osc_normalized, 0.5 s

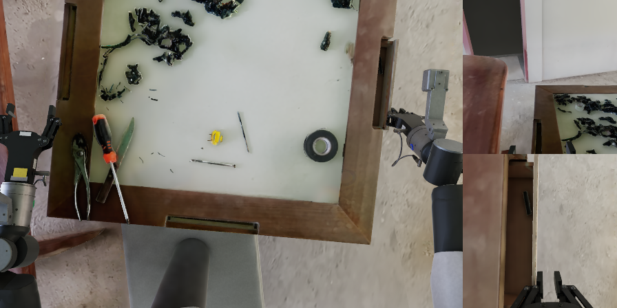R 418 -567 -1, 41 -8 -91, -19 -98 0, 14. L 472 216 188, 96 -14 -25, -14 -99 0, 70. Camera 379 -132 965, -3 -3 -100, -9 -100 3

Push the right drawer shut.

[0.016, 0.094, 0.000, 0.000, 0.000, 0.000, 0.57, 0.000, 0.000, 0.000, 0.000, 0.000, 0.000, -1.00]
